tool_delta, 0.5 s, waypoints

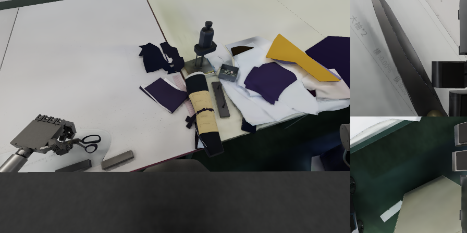R 799 499 344, -40 91 8, -51 -30 81, 64, tips -107 -38 151, -135 -104 151, -114 -126 153, -51 -80 41, -35 -101 41. L -522 700 238, -1 99 -12, -50 10 86, 17, tips -109 61 138, -114 92 124, -81 97 124, -47 84 40, -29 103 40. Base. Head 0 61. Camera 763, -1 88 48, 100 1 0

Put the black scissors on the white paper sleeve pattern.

R500500499500500500497t500501501i500500500m500500500r500500499l500500499 L617531511503497477495t499500500i499501500m499501500r500500499l500500499 B500500500
